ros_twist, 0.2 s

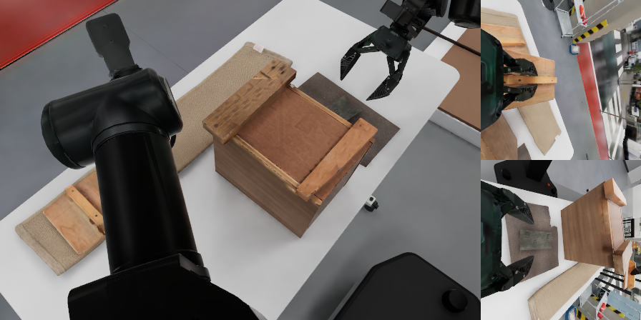R 458 -254 76, 11 68 -72, 99 -16 0, 83. L 707 190 221, 65 -23 -72, -34 -94 -1, 19. Camera 234 389 780, 36 -38 -85, -73 -68 0

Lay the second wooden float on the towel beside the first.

right_twist: {linear: {x: 0.000, y: 0.000, z: 0.000}, angular: {x: 0.00, y: 0.00, z: 0.00}}
right_gripper: {position: 0.084}
left_twist: {linear: {x: 0.016, y: 0.012, z: -0.099}, angular: {x: 0.01, y: 0.01, z: 0.28}}
left_gripper: {position: 0.000}
